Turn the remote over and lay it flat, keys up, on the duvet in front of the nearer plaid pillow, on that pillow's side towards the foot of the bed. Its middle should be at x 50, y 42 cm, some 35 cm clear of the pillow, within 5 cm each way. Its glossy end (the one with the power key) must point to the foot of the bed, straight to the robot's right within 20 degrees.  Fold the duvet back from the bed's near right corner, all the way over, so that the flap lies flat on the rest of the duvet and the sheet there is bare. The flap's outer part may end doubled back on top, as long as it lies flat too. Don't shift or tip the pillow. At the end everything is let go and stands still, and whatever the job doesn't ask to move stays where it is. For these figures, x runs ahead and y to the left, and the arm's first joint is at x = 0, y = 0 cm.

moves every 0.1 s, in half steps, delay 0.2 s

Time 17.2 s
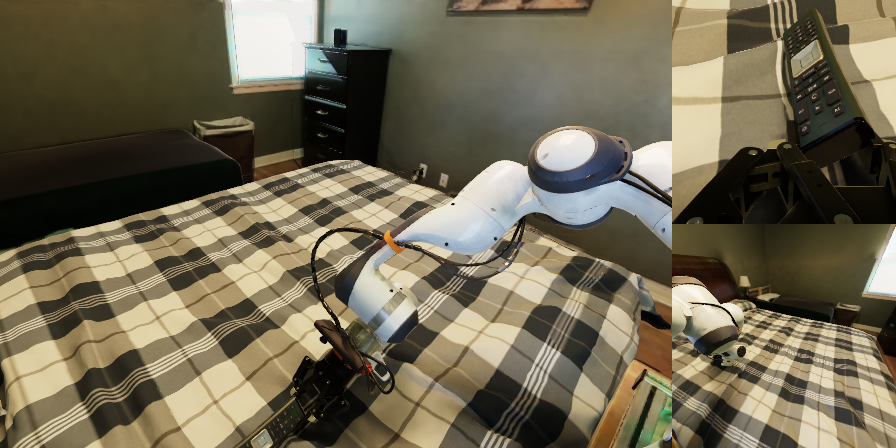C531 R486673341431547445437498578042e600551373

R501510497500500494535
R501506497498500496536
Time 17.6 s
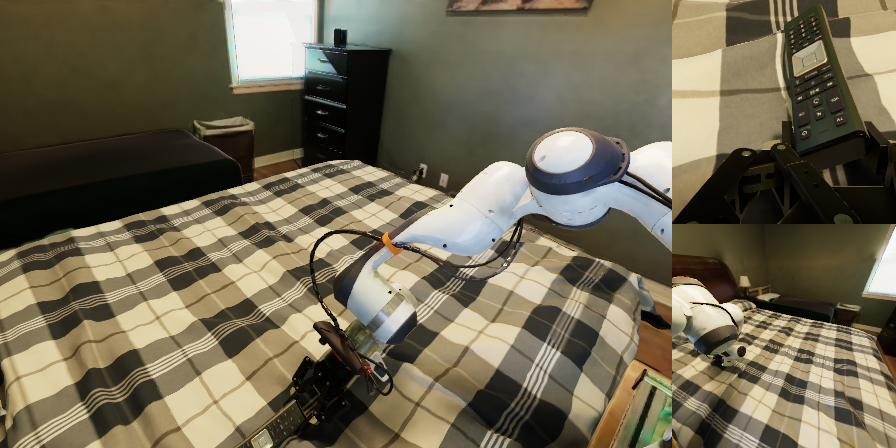C531 R486674341432549445437499577059e599552373

R507458501509502485509
R513412505518500475500
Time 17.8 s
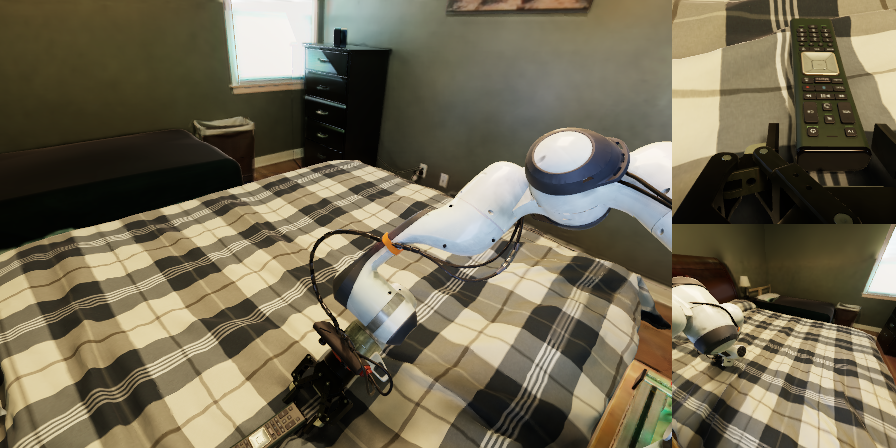C531 R486675341432549446437499578077e599551373

R522368506525498466500
R533338506531496459466
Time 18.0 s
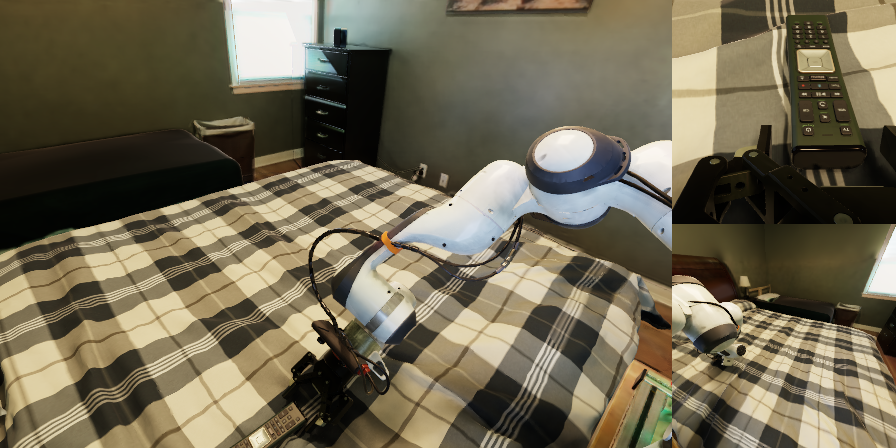C531 R485674342433552447438500578077e598549372

R544324506535496455466
R550370501528496464469
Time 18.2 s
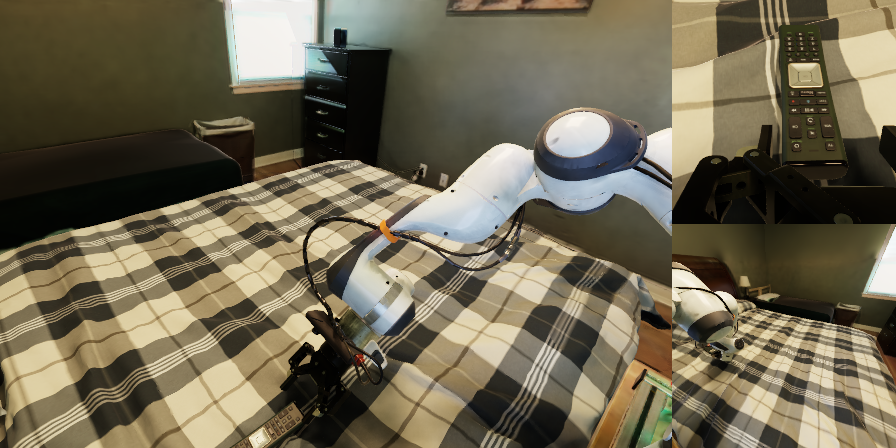C531 R484666343436558450438500579076e596540369

R559376506530498463479
R566380512529500462489
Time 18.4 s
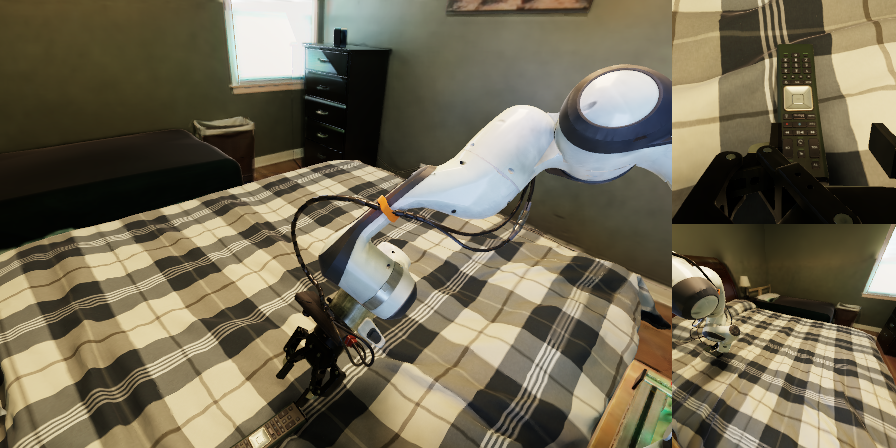C531 R483651344443569455437499578054e594522358

R563414511520500470500
R553440502511500480500
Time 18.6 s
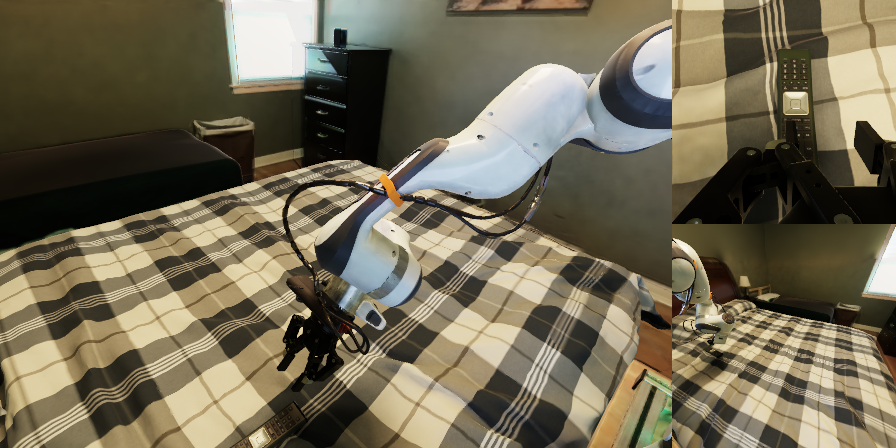C531 R484645345447574459437498578044e593513351

R548470495504500488500
R543496495498500490500
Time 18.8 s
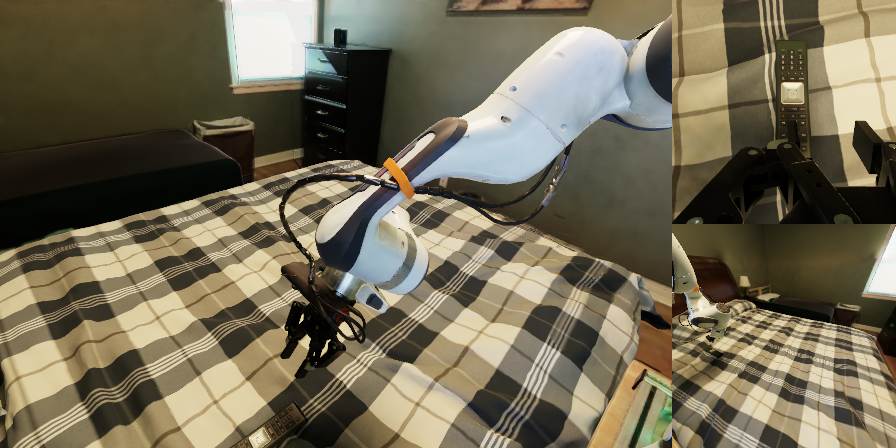C531 R486638346452580464437497578043e593506343

R537506495497498493500
R532506493495498493500
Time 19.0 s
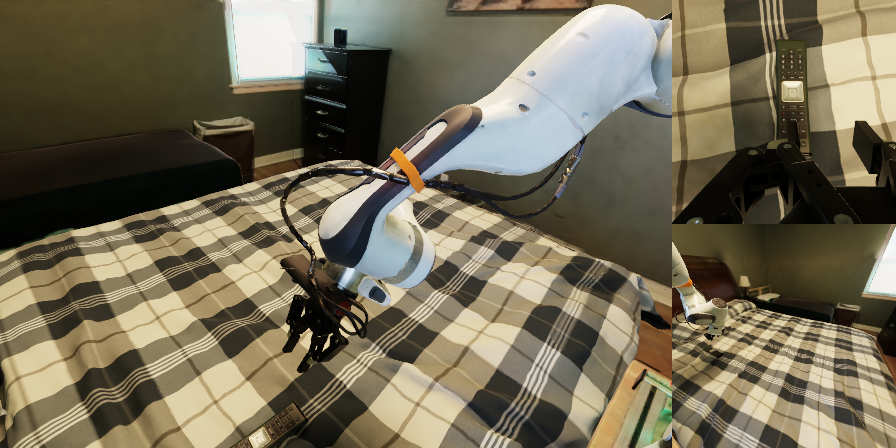C531 R487635346454582466438497578043e594503339

R523500493
R513494495
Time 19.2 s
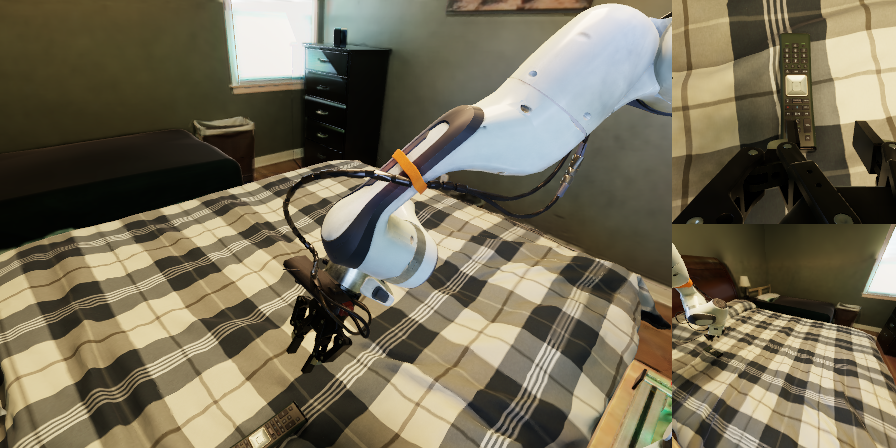C531 R489636346455582465438499578043e594502339

R505492496
R501494497
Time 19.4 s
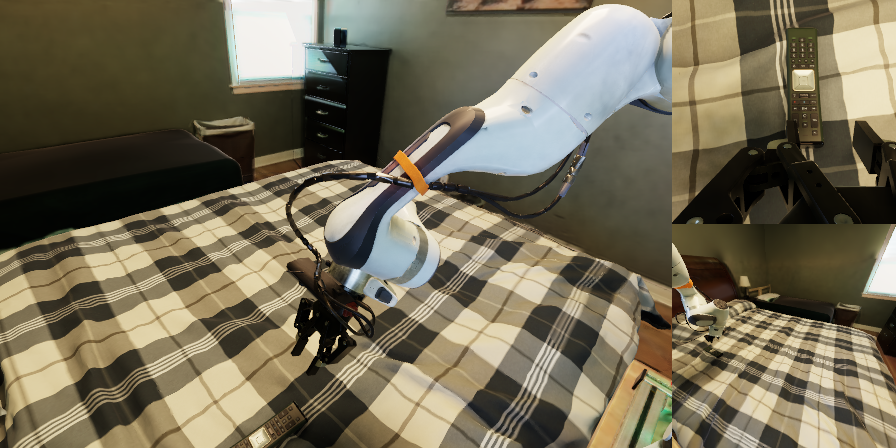C531 R491636346456583464437500578043e595502339

hold
hold
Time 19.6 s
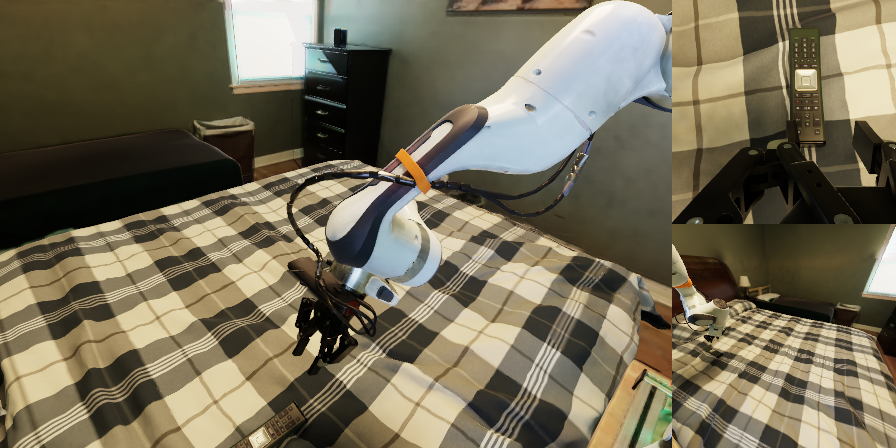C531 R491635345457583464437501578043e595501338

hold
hold
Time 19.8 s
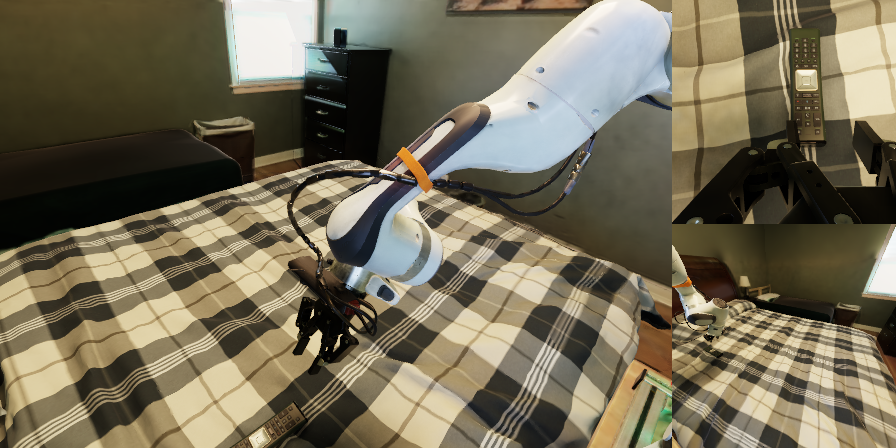C531 R492635345457583464437501578043e595501338

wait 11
R496500502
R496498502
R497498503
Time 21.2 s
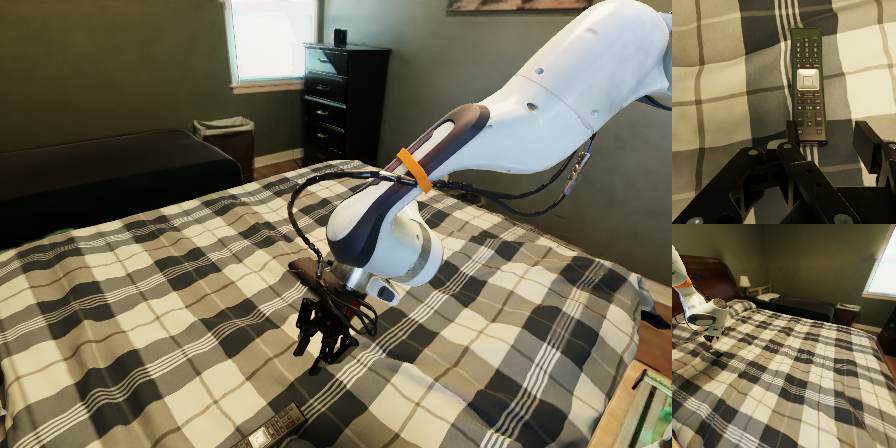C531 R492636345457583464437501578043e595501338

R501500532503500503500e504504509
R516502617509502505500e516512532
R552510738518504508500e536526565
R551512715516504506500e532524560
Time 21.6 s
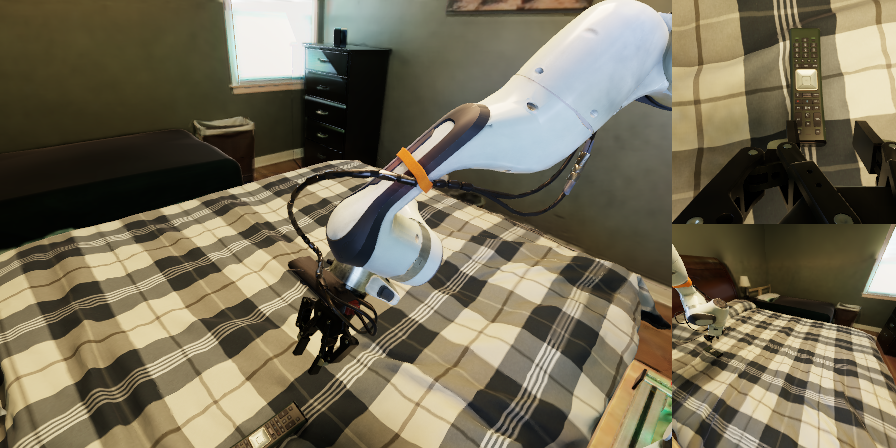C531 R492635347456583465437500578043e596501339

R611524802522504506500e553538586
R585522709516500502500e537530563
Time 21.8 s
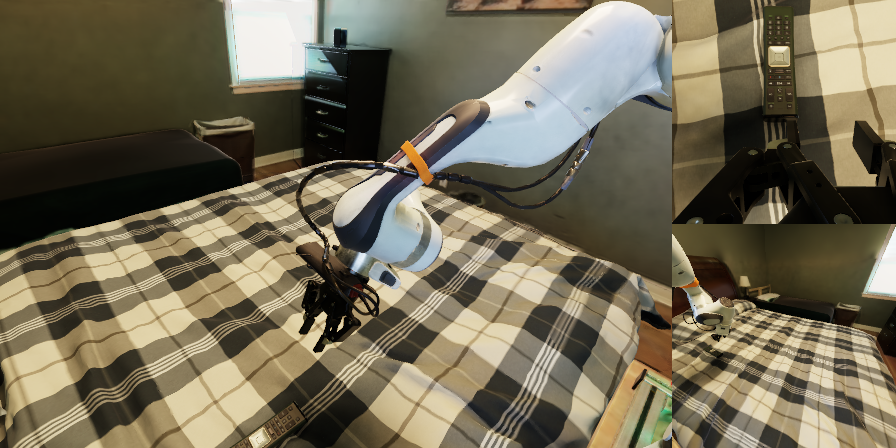C531 R497635369454584472440494580043e599503344

R669528800525500498500e562542580
R628522713519496499500e544532558
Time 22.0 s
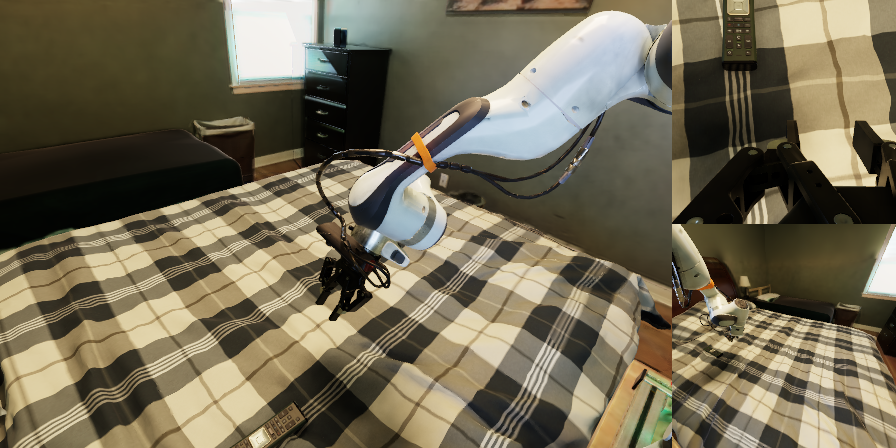C531 R503637384453585476441490580043e602504348

R747530800527498491500e580546577
R689524714518496492500e560536555
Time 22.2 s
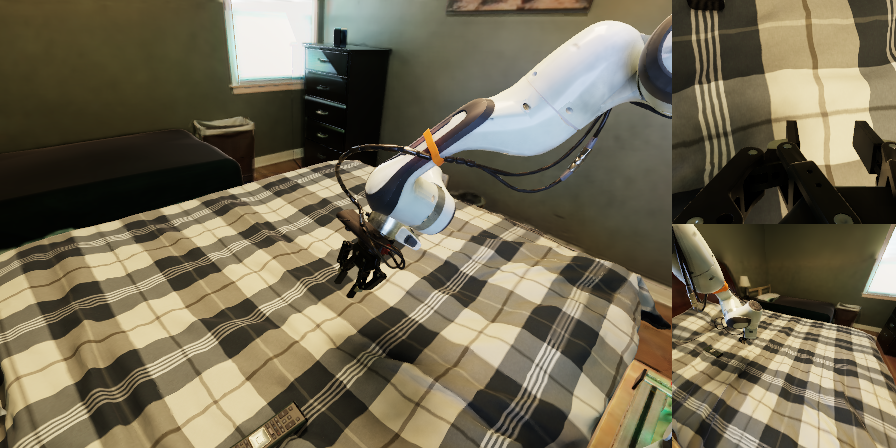C531 R518639410454587484442485580043e608507354

R827534773526498478500e598550569
R740526686517496484500e570540549
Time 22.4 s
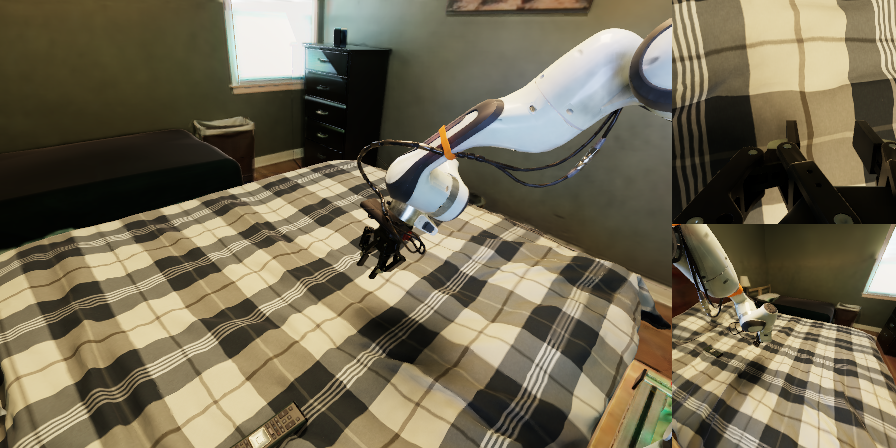C531 R536641430457590490443481580043e614510359

R879534712521496472500e606552556
R770524638513496479500e575540538
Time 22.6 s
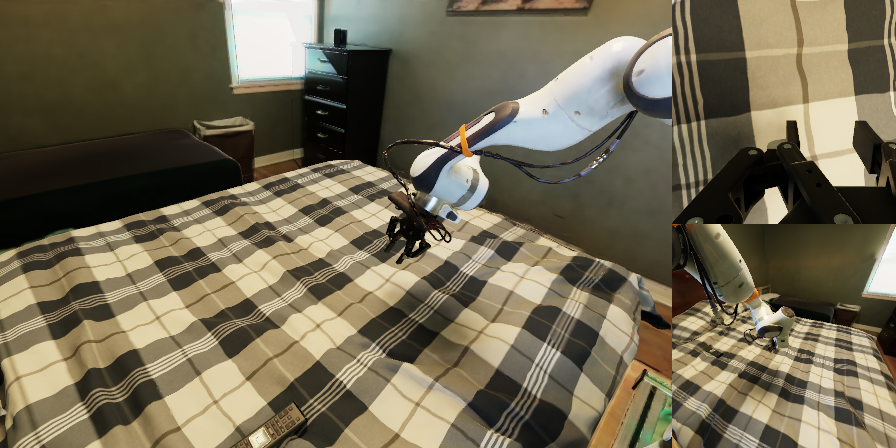C531 R554642443460592494442480579043e619512363

R898528637512496467500e607550538
R778518585505494476500e574538526
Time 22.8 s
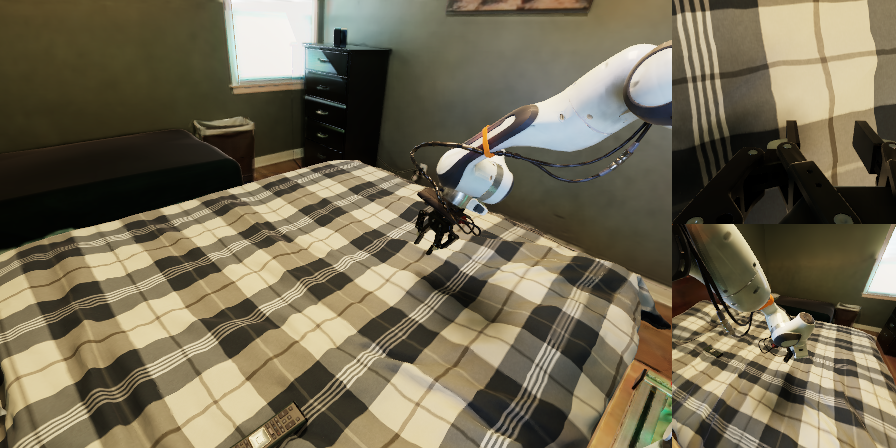C531 R580645458467594499442480579043e627514366

R880518569502494464500e598548522
R757510540501494476500e565536516
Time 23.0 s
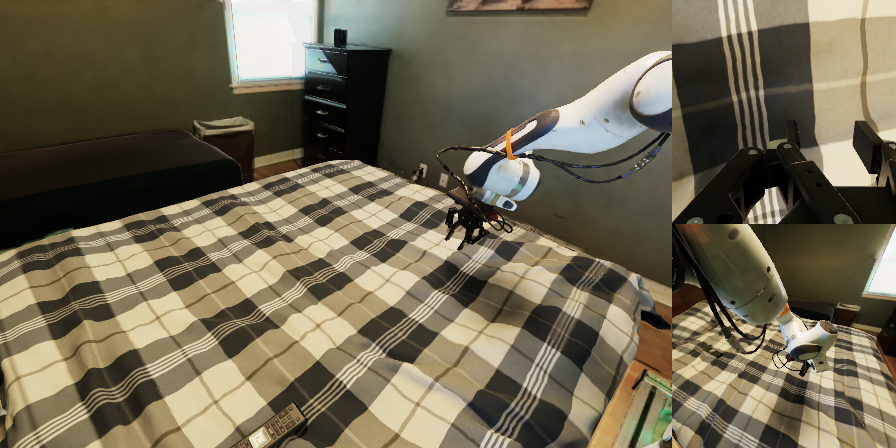C531 R616647469477597503441483579043e637518369

R822508517498494468500e580540510
R711504507496494480500e551530507
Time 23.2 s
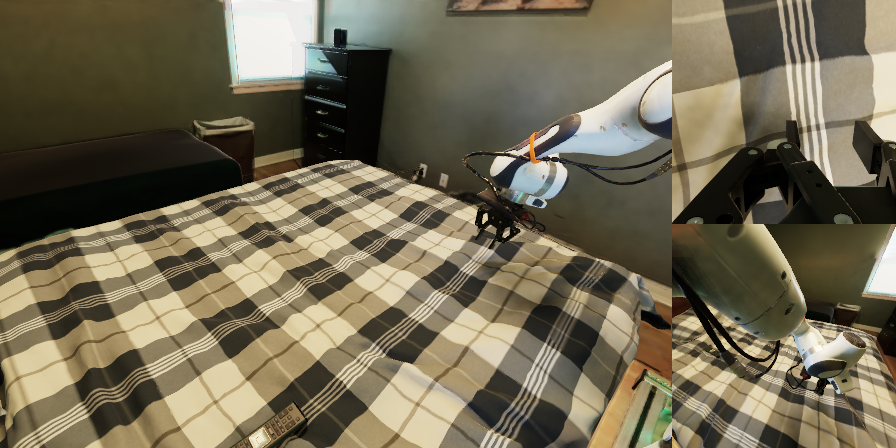C531 R642649472485599503440488579043e644520369

R734500489494494476500e556532505
R683496486494494481500e545526503
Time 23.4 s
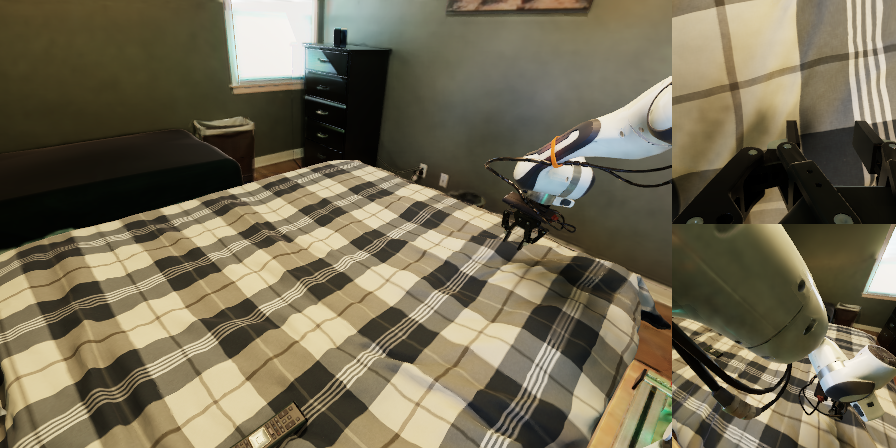C531 R664649472492600503439493579043e650522370

R620494491495494487500e525520503
R555494501497494493500
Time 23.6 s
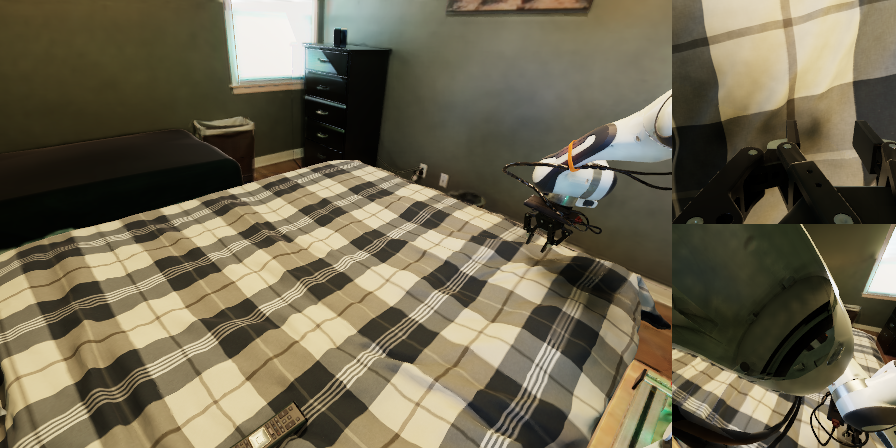C531 R676650470495600502439496579043e653524370

R508494510497492497500
R489494511497492499500
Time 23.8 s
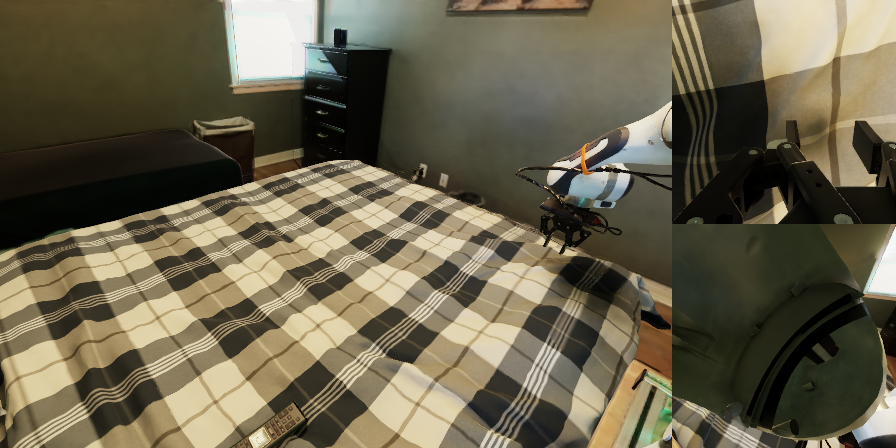C531 R688650469499600501440499580043e656525369

R489494509497492499500
R494494507499494498500
